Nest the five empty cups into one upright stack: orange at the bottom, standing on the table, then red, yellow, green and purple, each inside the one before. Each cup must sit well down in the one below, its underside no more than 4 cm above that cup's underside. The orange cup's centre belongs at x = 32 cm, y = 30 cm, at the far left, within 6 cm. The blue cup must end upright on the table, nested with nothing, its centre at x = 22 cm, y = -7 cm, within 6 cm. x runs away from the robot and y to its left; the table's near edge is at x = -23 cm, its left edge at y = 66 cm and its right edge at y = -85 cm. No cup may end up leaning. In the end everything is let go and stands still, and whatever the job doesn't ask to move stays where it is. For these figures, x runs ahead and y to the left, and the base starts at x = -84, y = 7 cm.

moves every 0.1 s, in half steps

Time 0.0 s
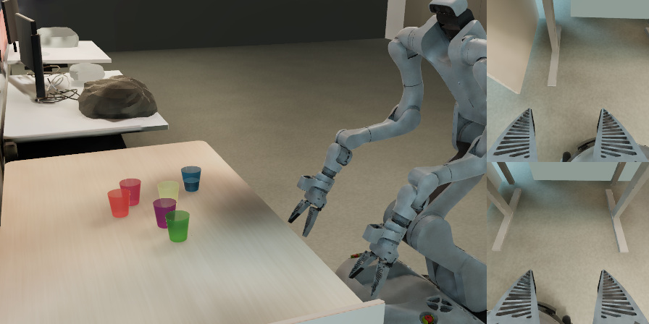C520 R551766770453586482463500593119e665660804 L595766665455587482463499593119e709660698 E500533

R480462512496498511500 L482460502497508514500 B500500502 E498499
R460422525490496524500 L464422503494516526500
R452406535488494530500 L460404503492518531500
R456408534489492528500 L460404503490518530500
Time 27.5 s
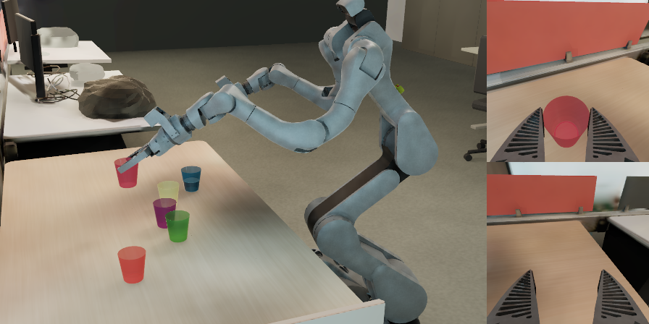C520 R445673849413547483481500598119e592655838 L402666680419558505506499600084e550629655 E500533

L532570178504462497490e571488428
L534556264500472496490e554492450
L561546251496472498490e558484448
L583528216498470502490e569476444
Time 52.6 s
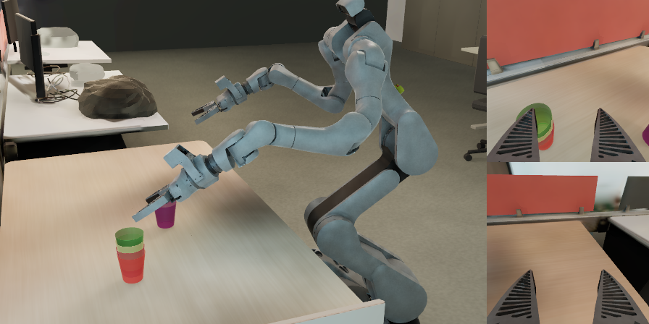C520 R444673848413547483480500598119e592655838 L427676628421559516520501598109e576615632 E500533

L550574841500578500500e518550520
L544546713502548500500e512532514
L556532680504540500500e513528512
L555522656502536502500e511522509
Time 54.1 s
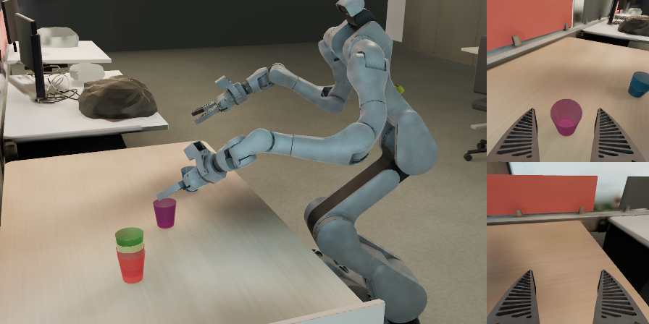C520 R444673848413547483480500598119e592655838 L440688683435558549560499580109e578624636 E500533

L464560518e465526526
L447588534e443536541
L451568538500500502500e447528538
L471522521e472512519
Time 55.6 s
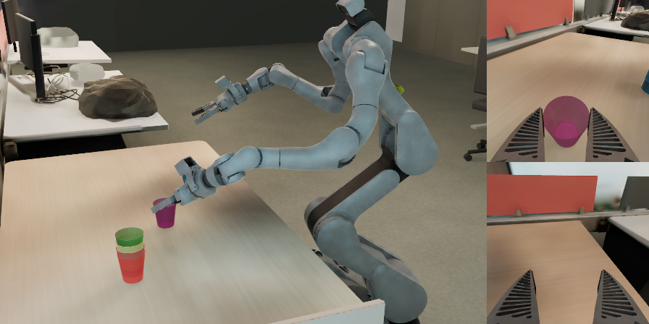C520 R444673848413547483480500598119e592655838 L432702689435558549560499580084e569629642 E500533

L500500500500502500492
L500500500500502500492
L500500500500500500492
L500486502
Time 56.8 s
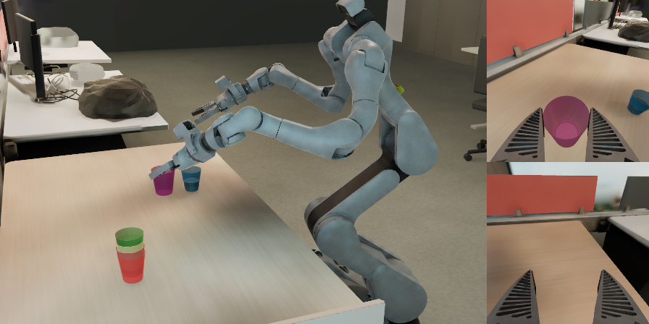C520 R444673848413547483480500598119e592655838 L432671688435558549560500580084e570621636 E500533

L500478502
L501496504
L501496504
hold
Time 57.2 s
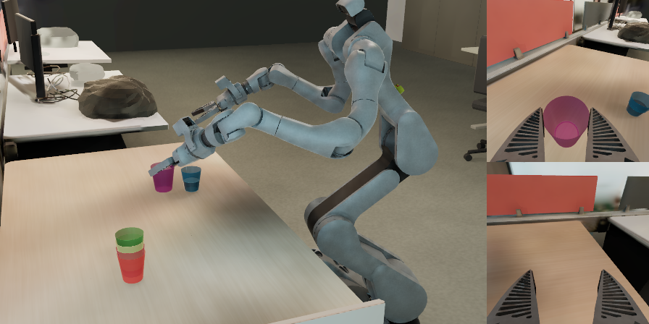C520 R444673848413547483480500598119e592655838 L431670688435558549560500580084e570620636 E500533

hold
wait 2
L483496462500490502490e500498498
L442484362498466502490e495488495
L411470237496438503490e489476493
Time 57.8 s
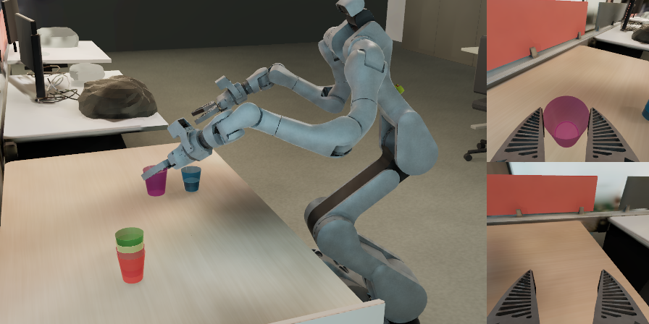C520 R444673848413547483480500598119e592655838 L424668670428558537546501589084e569618635 E500533

L421460160498422502490e485468490
L462476284500450500490e491478493
L491482295502452500490e493480493
L508486271504446499490e493478493
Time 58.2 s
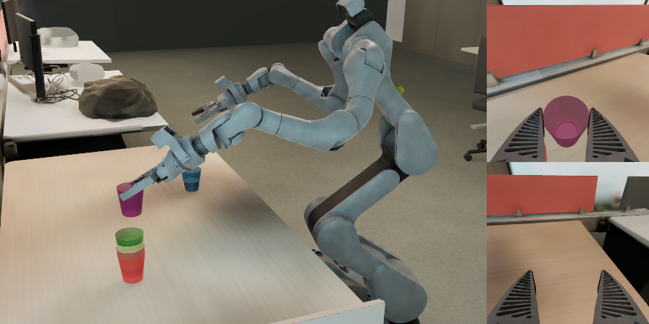C520 R444673848413547483480500598119e592655838 L417662620418558506507501600084e568614634 E500533

L518490307504454499490e493480493
L510496419502480498490e496490498
L502500480
L500500496
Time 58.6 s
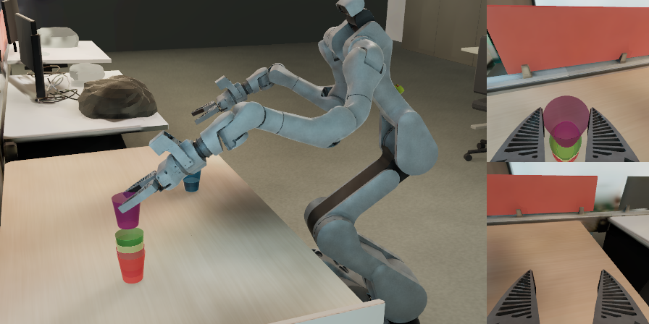C520 R444673848413547483480500598119e592655838 L418661603419558495493499600084e567611633 E500533

L502504496
L502504496
L500504496
hold
hold
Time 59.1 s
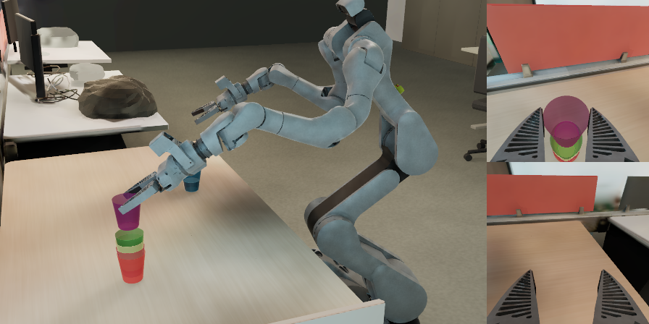C520 R444673848413547483480500598119e592655838 L418661603419558495493499600084e567612633 E500533

hold
hold
L498524500e501508504
L496580498e499526512
L502630500e498540518
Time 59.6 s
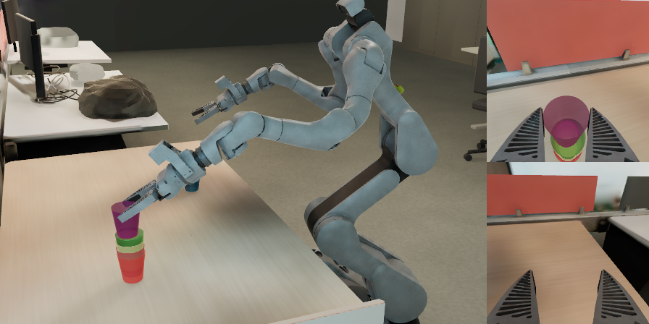C520 R444673848413547483480500598119e592655838 L418671602419558494493500600084e566614634 E500533

L507620507e500536518
L505562505e501520508
L502516502
hold
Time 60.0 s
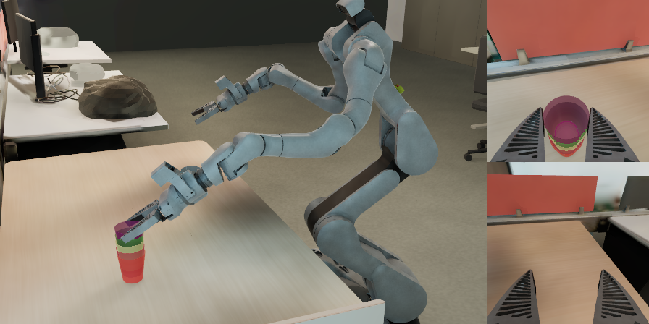C520 R444673848413547483480500598119e592655838 L419682602419558495493499600084e566618636 E500533

hold
hold
hold
L500498502500500502528
L498496502500500502528
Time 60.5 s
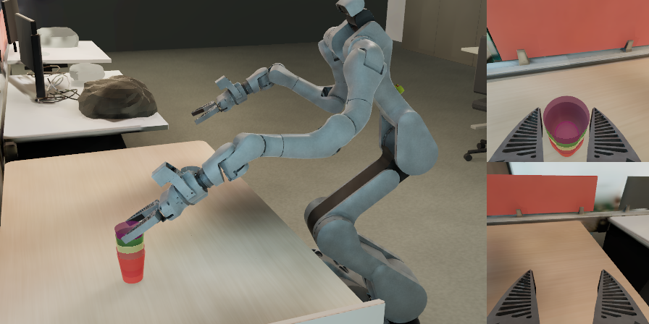C520 R444673848413547483480500598119e592655838 L419682603419558495493499600099e567618636 E500533

L498488502498500500519
L500476500
L522458501
L546444502
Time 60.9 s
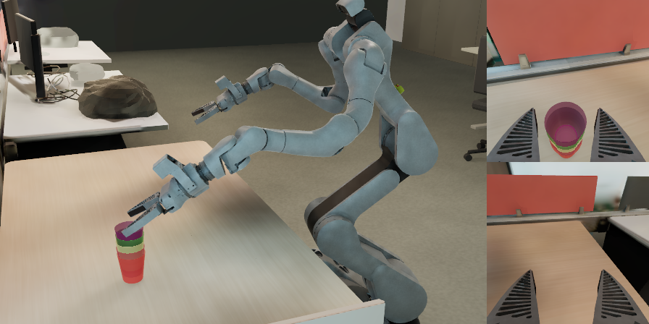C520 R444673848413547483480500598119e592655838 L421675603418557494493500600108e570618635 E500533

L562452504
L566460506
L566460506
L566460506
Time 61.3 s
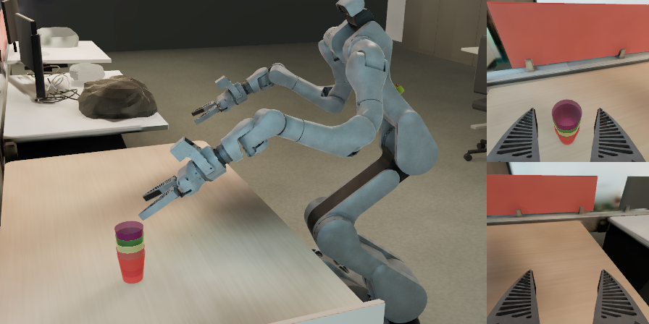C520 R444673848413547483480500598119e592655838 L432664603418557494493500600108e581618632 E500533

L540482505
L516504504
L503506504
L504502502
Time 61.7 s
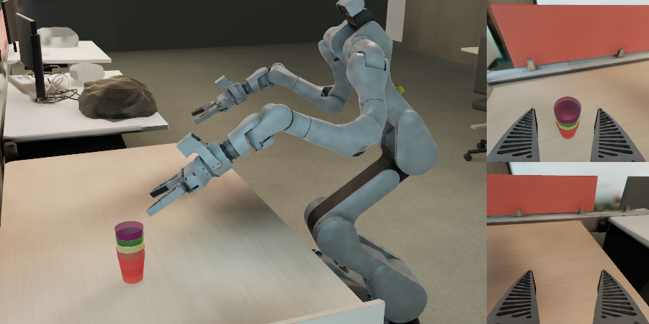C520 R444673848413547483480500598119e592655838 L436663604419558494493500600108e585617631 E500533

L502502502
hold
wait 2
R493498477500496500500e496500501
R476498416500482500500e483498508
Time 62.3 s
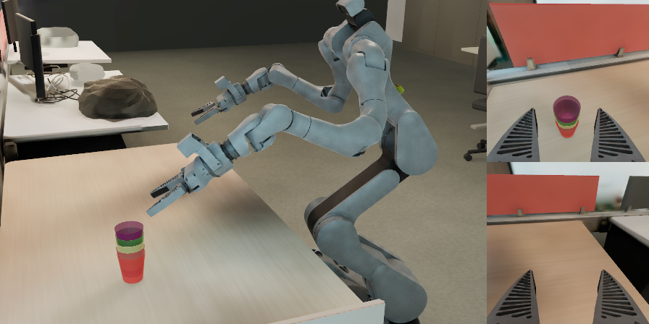C520 R443673844414547480477500597119e590655839 L436663604419558494493500600108e585617631 E500533

R466498339500464502500e466496516
R470500285502452500500e453492522
R489508259504446499500e444488527
R517522264506444497500e442484533
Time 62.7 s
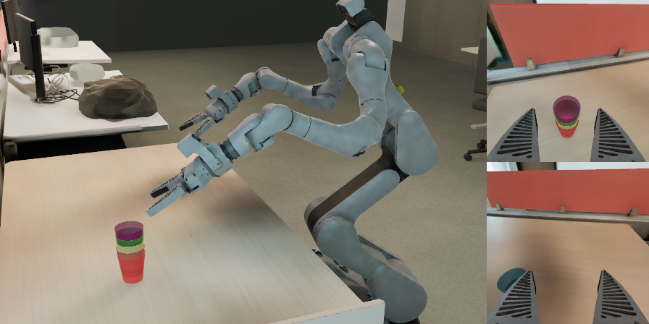C520 R441677799427550453446500584119e583654843 L436663604419558494493500600108e585617631 E500533

R541538296509448493500e445480534
R556548342511454491500e452478532
R551542393509466493500e464480528
R533526444506480497500e478486517
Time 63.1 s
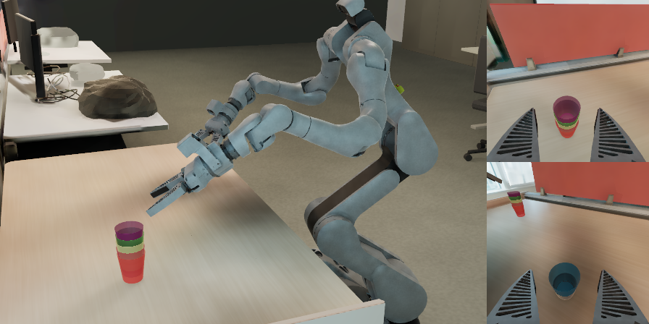C520 R453687769447557437424500565119e575650848 L436663604419558494493500600108e585617631 E500533

R510508481504492499500e489494509
hold
hold
hold
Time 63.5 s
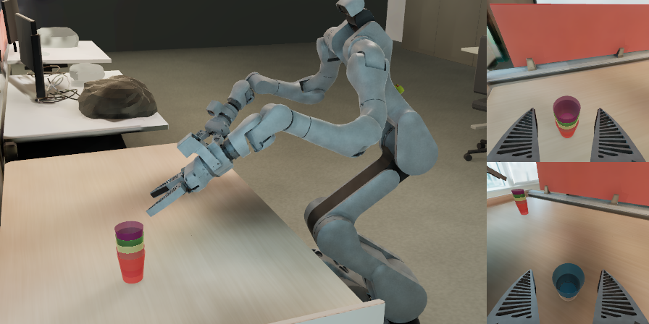C520 R453687768448557437423499563119e573650849 L436663604419558494493500600108e585617631 E500533

R502504500
hold
hold
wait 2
R489518493498500500500e499506492
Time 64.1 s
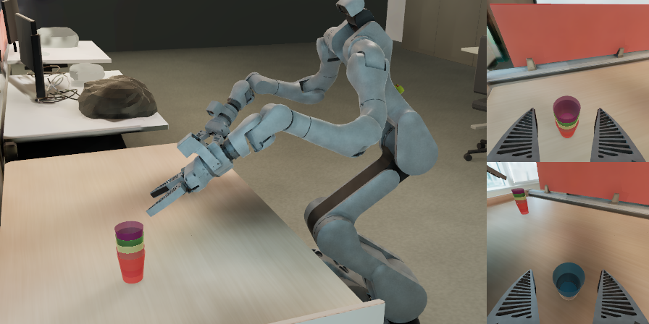C520 R453688767448558437423500563119e573650848 L436663604419558494493500600108e585617631 E500533

R469560476e489514474
R456588462e481520461
R462570467e482516468
R474526485e490506483
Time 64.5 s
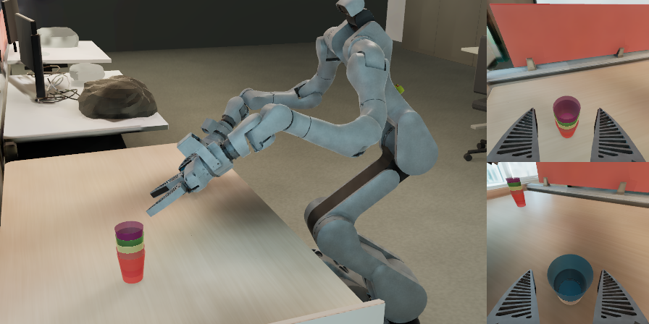C520 R448703762449558436422501563119e571653843 L436663604419558494493500600108e585617631 E500533

R484498496
R492494499
R496496500
R496496500
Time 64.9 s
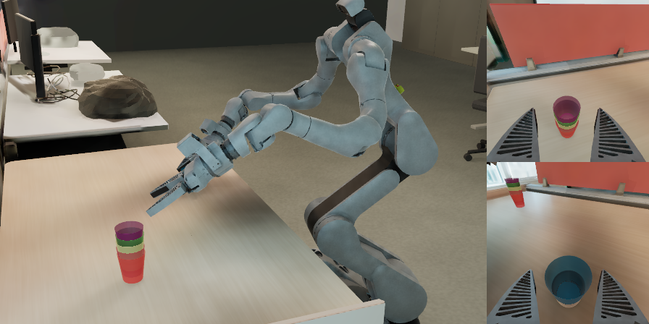C520 R447703761449558436422501563119e570653843 L436663604419558494493500600108e585617631 E500533

R496496500
hold
hold
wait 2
R500500500500500500460
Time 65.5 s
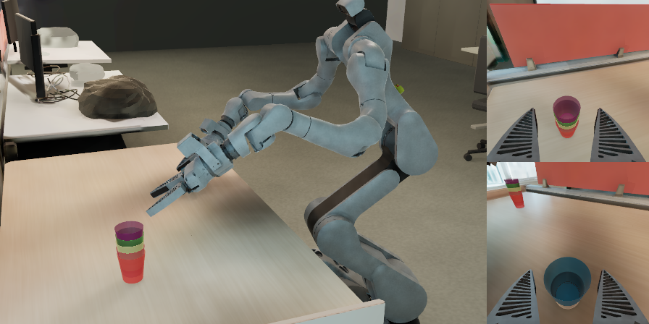C520 R447703761448557436423500563110e570653842 L436663604419558494493500600108e585617631 E500533

R500500500500500500460
R500500500500500500475
R500500500500500500489
R500500500500500500489
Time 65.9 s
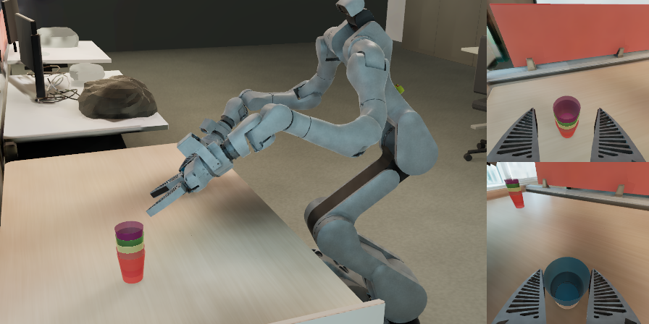C520 R447703761448557436423500563087e570653842 L436663604419558494493500600108e585617631 E500533

R500500500500500500489
R500484500
R500470500502500502490
R493434491
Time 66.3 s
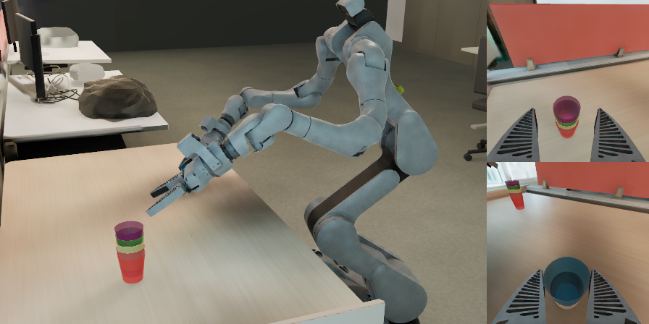C520 R447699761448557437423499563087e569652842 L436663604419558494493500600108e585617631 E500533

R490408481500502500490
R473400458
R465410439500502502490
R459418422
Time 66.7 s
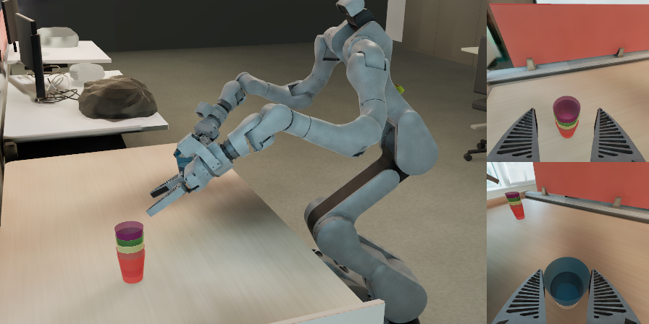C520 R442683752447558438424499565087e559652838 L436663604419558494493500600108e585617631 E500533

R456422418498502502490
R470448448
R486476480
hold
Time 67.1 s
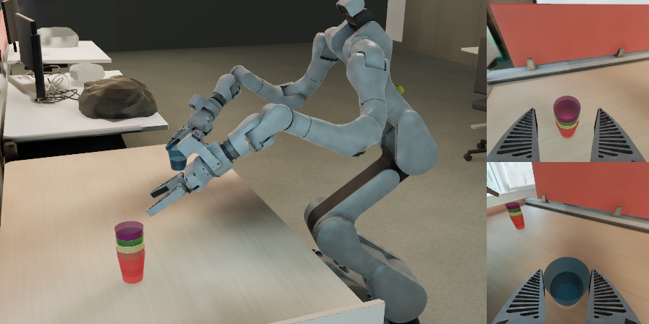C520 R437675744446556438424499565087e550652830 L436663604419558494493500600108e585617631 E500533

hold
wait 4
R495502493e493500491
R475504475496504498490e481498473
R450506449494508497490e466496451
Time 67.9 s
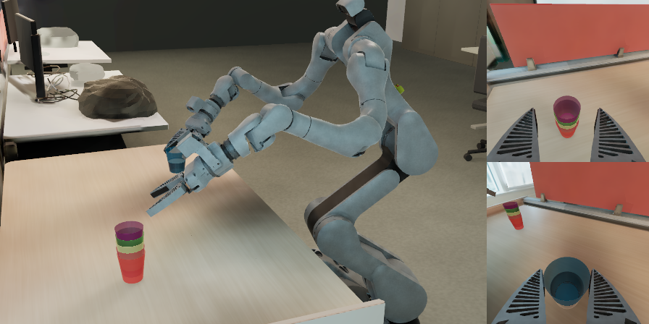C520 R434677741446557439426501567086e548651826 L436663604419558494493500600108e585617631 E500533

R433502421492512497490e454490432
R424496396490512499490e446482417
R422492380492510499490e443474406
R429488370496510501490e442464400
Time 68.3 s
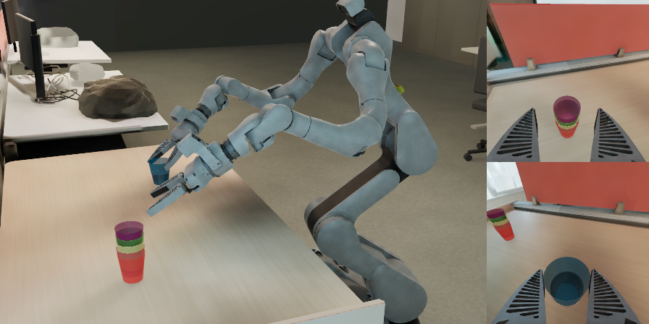C520 R421681721442557442431505573086e538648810 L436663604419558494493500600108e585617631 E500533

R440480370500508502490e448456403
R452478381501508504490e455452410
R462474401503506506490e465454425
R475476424505504505490e475460442
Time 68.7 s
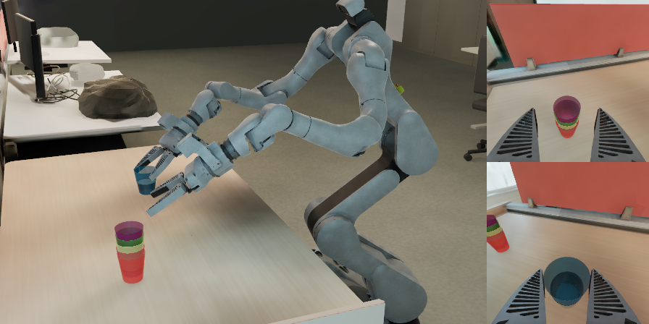C520 R414680700439558446435501576086e530640794 L436663604419558494493500600109e585617631 E500533

R481478455503504504490e482472464
R489482478e494488485
R495490495
R496494498
